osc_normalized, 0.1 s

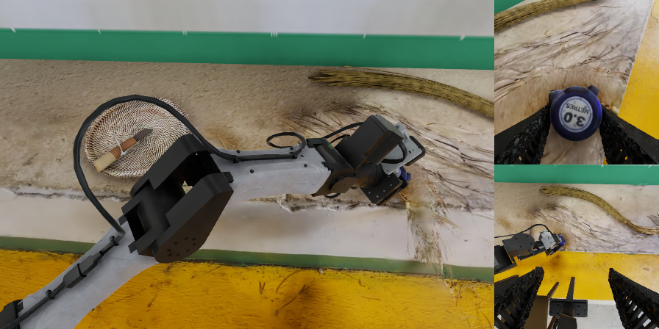R 276 -358 320, 49 2 -87, 1 -100 -1, 94. L 368 -255 23, 39 -65 -65, -86 -50 -3, 61. Camera -46 -13 622, 58 7 -81, 7 -100 -3

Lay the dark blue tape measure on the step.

[0.000, 0.000, 0.000, 0.000, 0.000, 0.000, -1.00, 0.000, 0.000, 0.000, 0.000, 0.000, 0.000, -0.99]
